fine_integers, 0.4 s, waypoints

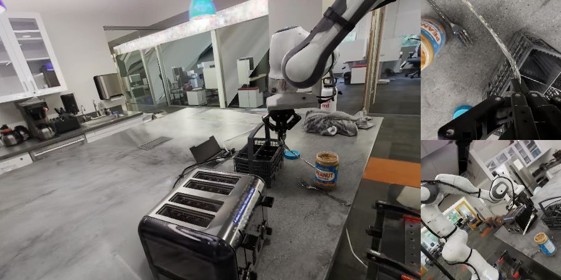R 509 -122 207, 12 -11 -99, 85 53 4, 2. Camera 222 571 502, 62 -70 -35, -77 -62 -14
50870,-12219,20744,14555,26016,-597,218

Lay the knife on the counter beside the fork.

43248,-11406,11134,13969,27675,-6905,0
